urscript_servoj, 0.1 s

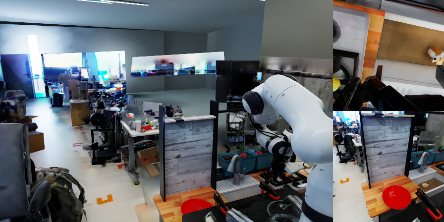R joints -3 63 -32 -101 80 143 -105, 514 -339 80, 22 10 -97, -26 96 4, 79. Camera -351 598 763, 93 -30 -22, -31 -95 0
servoj([-0.0594, 1.0952, -0.5498, -1.7615, 1.3980, 2.4988, -1.8324])
rq_move(24)

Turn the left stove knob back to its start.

servoj([-0.0931, 1.1817, -0.6052, -1.6252, 1.2548, 2.4331, -1.7953])
rq_move(27)
